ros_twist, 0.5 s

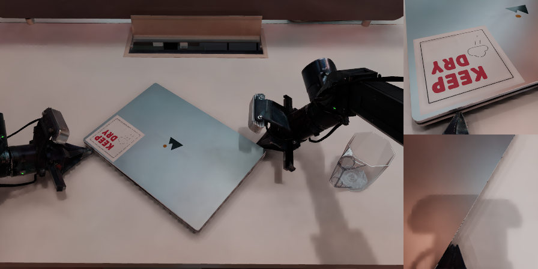R 499 -138 14, 13 61 -78, 99 -14 5, 0. L 481 230 16, 45 -78 -44, -86 -50 1, 0. Camera 72 -10 603, 61 0 -79, -1 -100 0

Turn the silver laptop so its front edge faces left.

right_twist: {linear: {x: -0.097, y: 0.008, z: 0.001}, angular: {x: -0.16, y: 0.01, z: 0.18}}
right_gripper: {position: 0.000}
left_twist: {linear: {x: 0.065, y: -0.019, z: 0.001}, angular: {x: -0.01, y: 0.00, z: -0.11}}
left_gripper: {position: 0.000}
